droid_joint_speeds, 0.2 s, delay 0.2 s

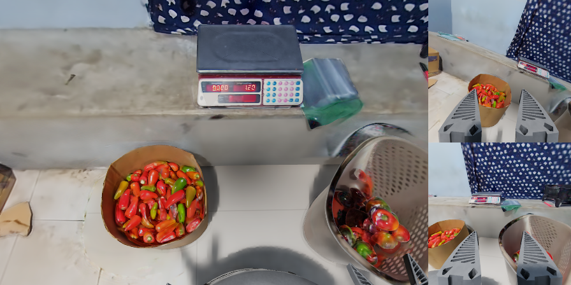R joints -128 3 8 -164 5 -18 6, 332 -251 547, 93 1 -38, 1 -100 -1, 119. L joints 125 -18 -9 -163 -17 24 -13, 336 261 542, 93 0 -36, 12 -94 31, 119. Base. Camera 381 104 1117, 45 -6 -89, -13 -99 0

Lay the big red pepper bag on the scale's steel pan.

[0.00, 0.00, 0.00, 0.00, 0.00, 0.00, 0.00, 0.01, 0.00, 0.00, 0.00, 0.00, 0.00, 0.00, 0.00, 0.01, 0.050, 0.002, 0.02]
